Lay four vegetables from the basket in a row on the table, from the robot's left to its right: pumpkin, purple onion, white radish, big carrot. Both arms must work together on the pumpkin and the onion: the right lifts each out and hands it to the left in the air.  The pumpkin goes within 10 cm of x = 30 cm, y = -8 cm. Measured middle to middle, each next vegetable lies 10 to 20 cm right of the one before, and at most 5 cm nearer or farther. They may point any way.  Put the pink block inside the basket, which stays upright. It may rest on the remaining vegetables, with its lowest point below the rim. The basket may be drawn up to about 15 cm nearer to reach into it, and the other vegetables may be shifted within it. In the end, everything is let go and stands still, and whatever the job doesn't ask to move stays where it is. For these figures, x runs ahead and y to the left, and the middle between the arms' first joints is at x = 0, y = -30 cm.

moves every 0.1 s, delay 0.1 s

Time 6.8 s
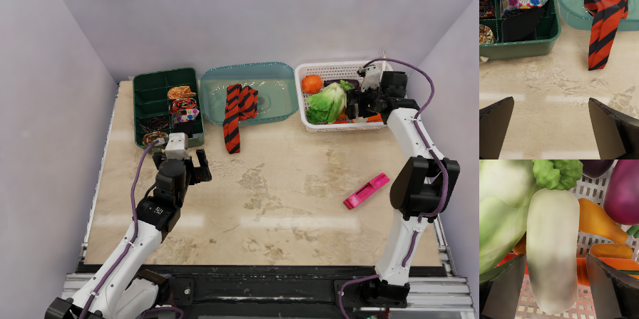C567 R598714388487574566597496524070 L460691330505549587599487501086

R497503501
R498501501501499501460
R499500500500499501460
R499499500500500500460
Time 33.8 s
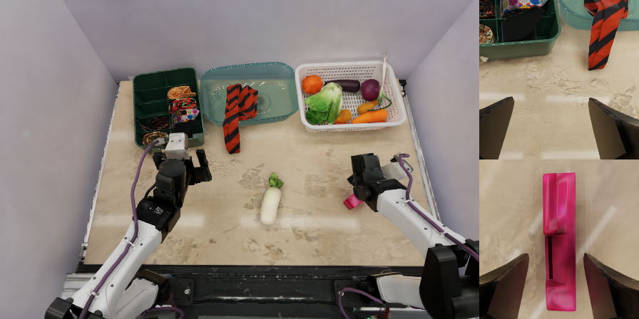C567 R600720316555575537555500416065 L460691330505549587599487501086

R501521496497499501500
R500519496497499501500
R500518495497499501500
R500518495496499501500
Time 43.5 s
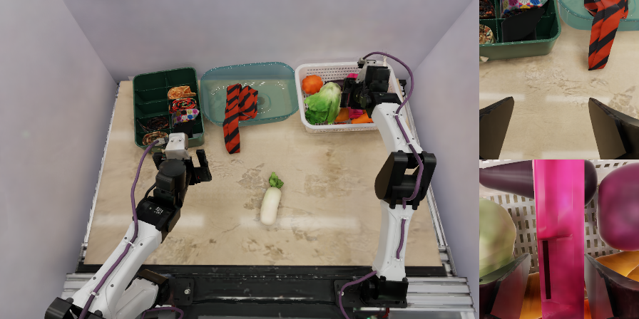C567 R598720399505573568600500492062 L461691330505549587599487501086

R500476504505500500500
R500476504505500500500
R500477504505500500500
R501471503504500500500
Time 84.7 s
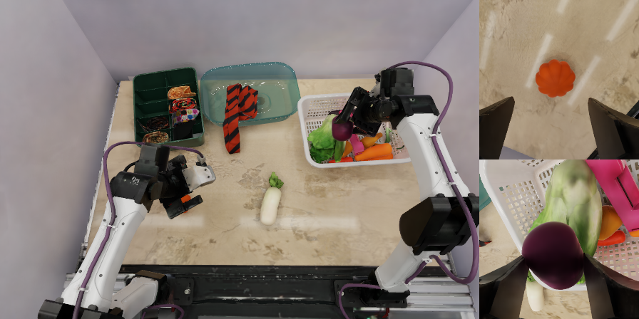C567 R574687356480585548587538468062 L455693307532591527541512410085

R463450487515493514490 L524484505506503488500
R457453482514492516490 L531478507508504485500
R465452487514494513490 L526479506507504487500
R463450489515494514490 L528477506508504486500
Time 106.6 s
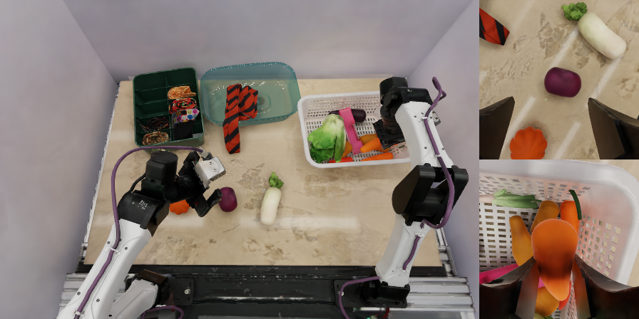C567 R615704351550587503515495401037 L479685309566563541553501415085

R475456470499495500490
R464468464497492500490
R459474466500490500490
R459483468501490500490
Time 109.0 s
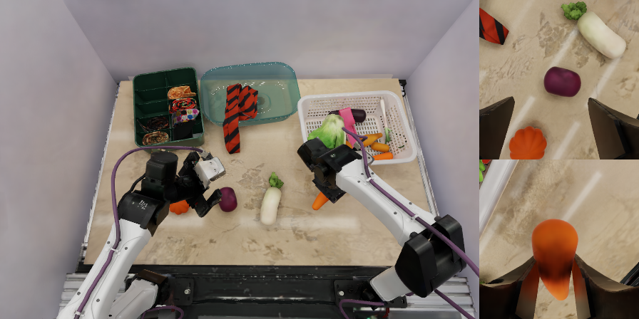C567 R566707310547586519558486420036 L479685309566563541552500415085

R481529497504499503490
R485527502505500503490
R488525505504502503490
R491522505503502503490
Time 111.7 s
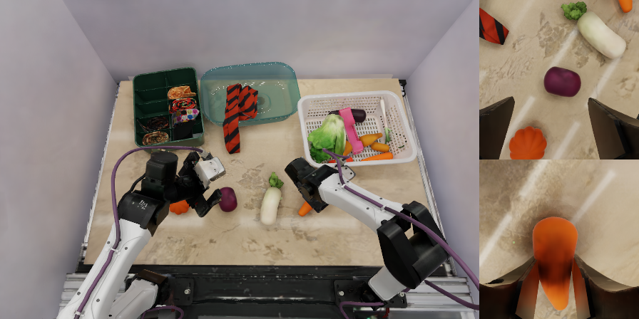C567 R560726308544587523559492419036 L479685309566563541552500415085

R502497499
R502497499
R502497499
R501497499499499499525
R501497499500499500525
R500497500500499500524
R500497501
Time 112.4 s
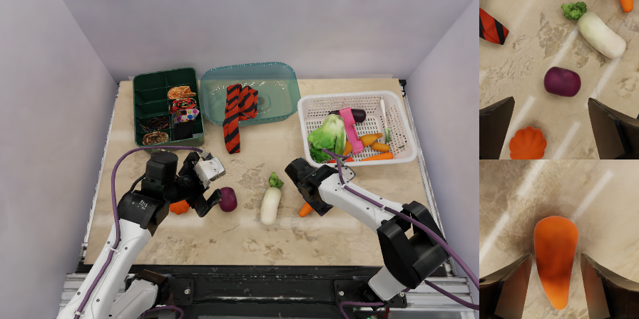C567 R560726308544587523559491420059 L479685309566563541552500415085

hold
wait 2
R499494500
R499487499
R500468497
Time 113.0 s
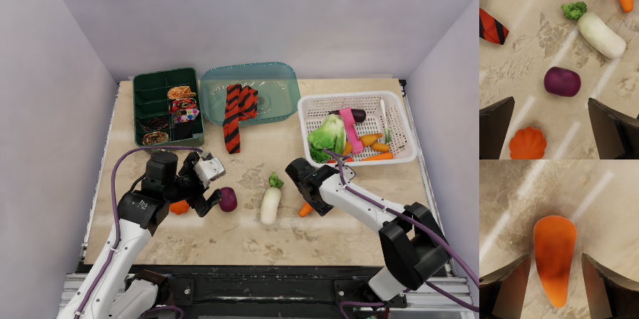C567 R560725308544587523560491420060 L479685309566563541552500415085

R499451496
R501434495
R506427491
R513434486
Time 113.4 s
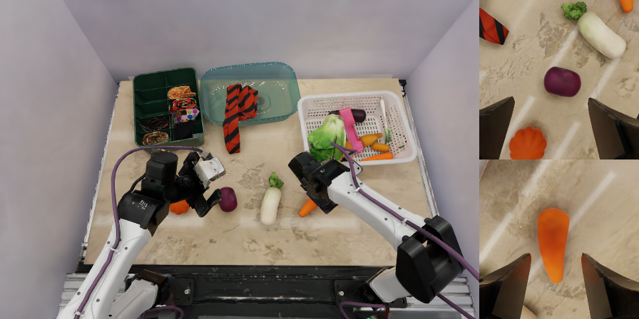C567 R560711308542587525560494420060 L479685309566563541552500415085

R517442484496501497500
R516460485495501497500
R514473489495501497500
R511487493496501497500
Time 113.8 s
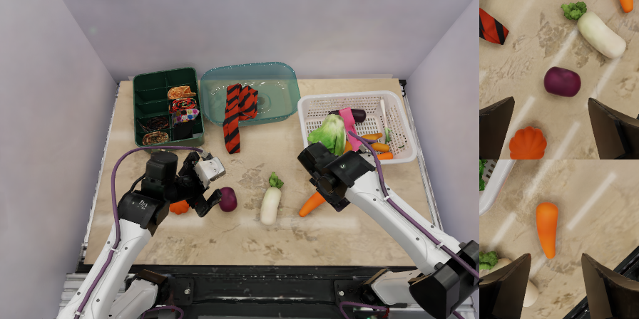C567 R562693305542587526560495420060 L479685309566563541552500415085

R507494497497501498500
R504496500
R502497503
R501497504
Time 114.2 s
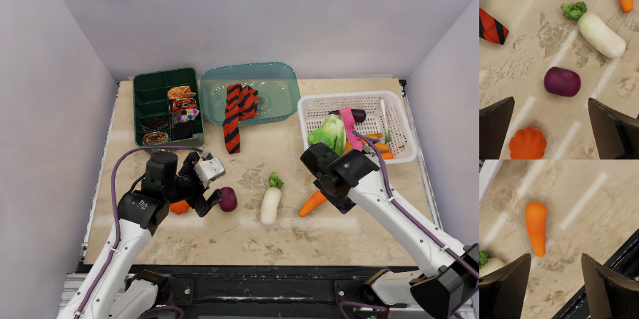C567 R564691302544587523561490421060 L479685309566563541552500415085

R500497505
R500498505
R500499503
R500501502
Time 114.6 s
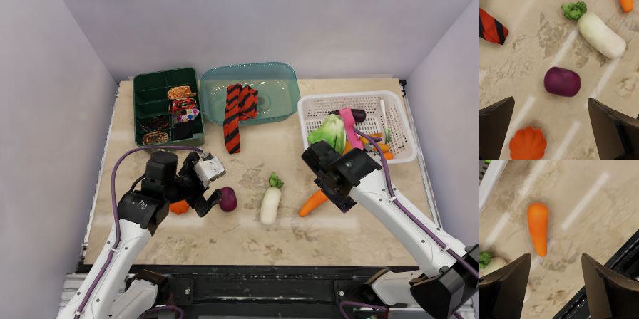C567 R564690303543587524560492420060 L479685309566563541552500415085

hold
R500502500
R500503500
R500503500
R500503500
R500502500
hold
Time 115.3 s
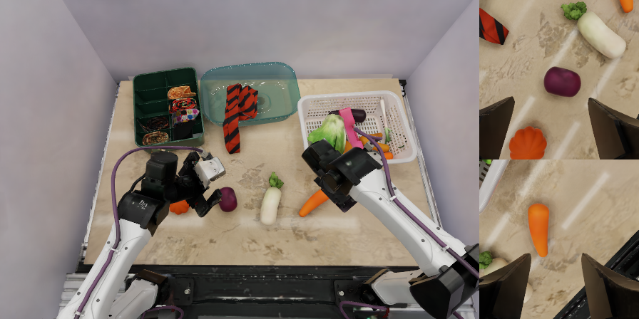C567 R564690303543587523560492420060 L479685309566563541552500415085

hold
hold
hold
hold
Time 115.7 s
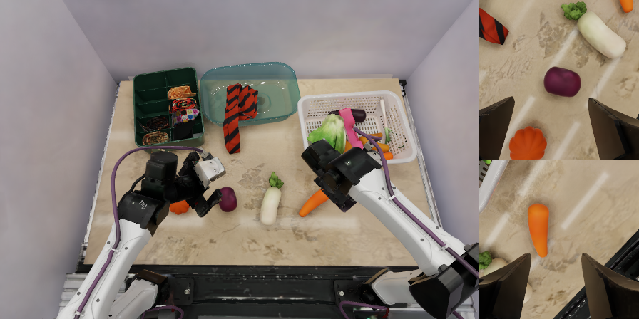C567 R564690304544587523560491420060 L479685309566563541552500415085

hold
hold
hold
hold
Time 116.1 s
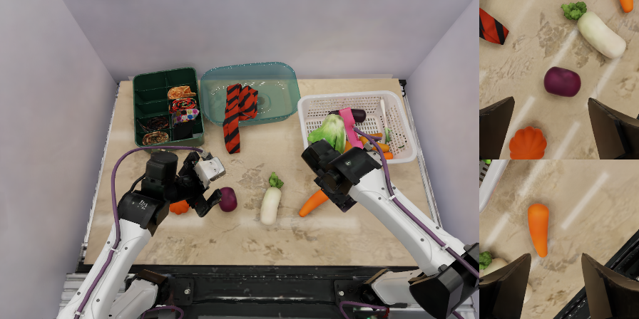C567 R564690304544587523560491420060 L479685309566563541552500415085

hold
hold
hold
hold
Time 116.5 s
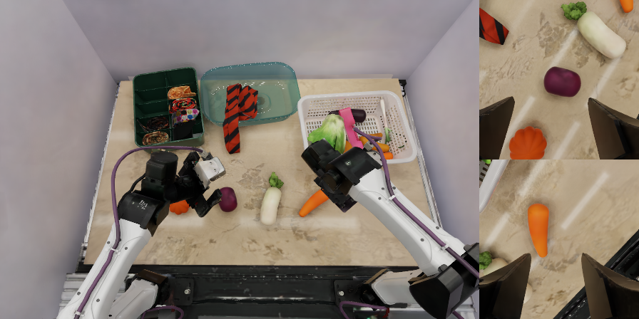C567 R564690304544587523560491420060 L479685309566563541552500415085

done
